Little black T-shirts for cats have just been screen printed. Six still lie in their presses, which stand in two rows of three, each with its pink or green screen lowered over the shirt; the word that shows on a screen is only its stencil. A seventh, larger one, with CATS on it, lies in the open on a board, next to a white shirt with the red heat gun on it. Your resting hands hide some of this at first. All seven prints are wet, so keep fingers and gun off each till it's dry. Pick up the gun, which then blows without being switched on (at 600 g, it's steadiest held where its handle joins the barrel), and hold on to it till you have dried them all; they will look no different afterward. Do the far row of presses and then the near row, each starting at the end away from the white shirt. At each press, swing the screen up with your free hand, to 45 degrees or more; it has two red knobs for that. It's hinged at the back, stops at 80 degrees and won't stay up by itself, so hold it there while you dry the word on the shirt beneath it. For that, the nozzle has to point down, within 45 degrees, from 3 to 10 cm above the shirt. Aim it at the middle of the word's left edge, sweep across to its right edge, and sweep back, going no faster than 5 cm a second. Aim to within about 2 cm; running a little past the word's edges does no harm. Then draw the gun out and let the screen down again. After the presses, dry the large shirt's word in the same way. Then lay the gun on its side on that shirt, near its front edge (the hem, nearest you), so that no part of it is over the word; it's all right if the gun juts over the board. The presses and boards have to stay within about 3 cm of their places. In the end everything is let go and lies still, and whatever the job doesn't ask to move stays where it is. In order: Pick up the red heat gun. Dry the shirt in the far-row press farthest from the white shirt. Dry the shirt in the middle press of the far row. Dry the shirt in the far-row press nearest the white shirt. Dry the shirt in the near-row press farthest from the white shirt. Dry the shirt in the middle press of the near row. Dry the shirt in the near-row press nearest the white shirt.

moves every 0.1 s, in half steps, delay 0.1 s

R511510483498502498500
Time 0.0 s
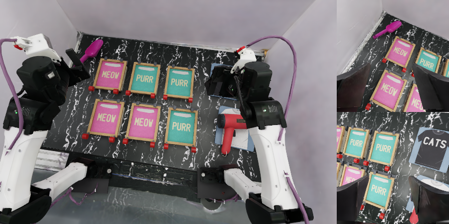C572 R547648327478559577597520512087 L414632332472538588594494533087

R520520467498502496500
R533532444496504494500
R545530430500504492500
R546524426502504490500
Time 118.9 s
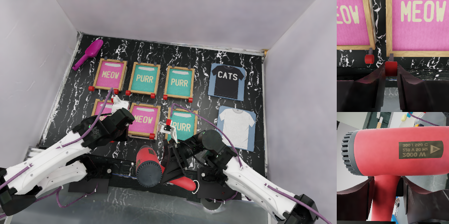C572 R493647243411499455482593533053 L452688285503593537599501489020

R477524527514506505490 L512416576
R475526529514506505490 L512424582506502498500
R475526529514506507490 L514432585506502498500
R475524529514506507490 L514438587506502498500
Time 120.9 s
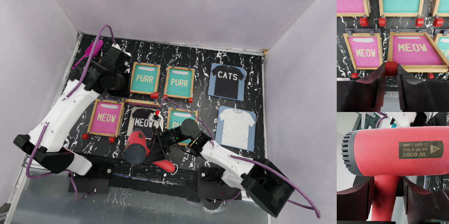C572 R478666258406503466486588545053 L457664322503592540599501489020

R492486498515494511490
R494482496515494511490
R496482496514494509490
R496482494512494509490
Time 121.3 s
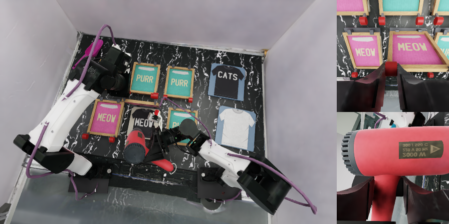C572 R477667259406502466486588546053 L457664322504592539599501489020

R496482494512494509490
R496482494510494508490
R496484496508494508490
R498486498506496506490
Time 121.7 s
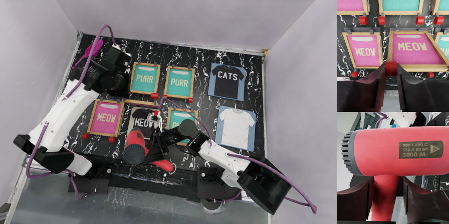C572 R477666258406501465483586549053 L457664321504592539599501489020

R500492500
hold
hold
hold
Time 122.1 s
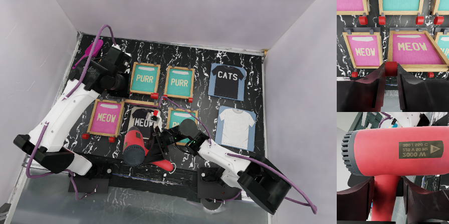C572 R477665258407500464480584551053 L457664321504592539599501489020

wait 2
R504502506496500496490 L500500500
R508500508494500496490 L500502498
R512500509490500494490
R515502513488500493490
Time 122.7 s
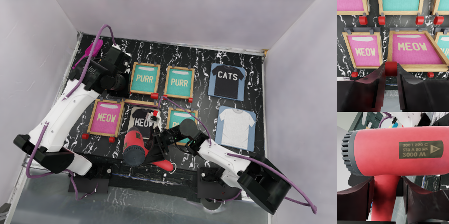C572 R477665258407500463479584550053 L457664321504592539599501489020

R517502515486502491490
R517502513484500491490
R517502513484500491490
R519502513484500491490
